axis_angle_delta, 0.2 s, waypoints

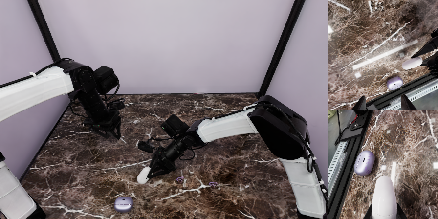R 179 68 55, -41 73 -55, 88 16 -44, 24. L 242 193 186, -4 -24 -97, -31 -92 24, 44. Camera -179 13 651, 77 0 -64, 0 -100 -1

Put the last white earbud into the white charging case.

right position: 0.2 0.2 -1.3; rotation: -0.85 0.44 -0.29 3.0; gripper: 0.0
left position: -0.2 -0.3 -0.6; rotation: 0.04 0.84 -0.54 2.3; gripper: 4.4
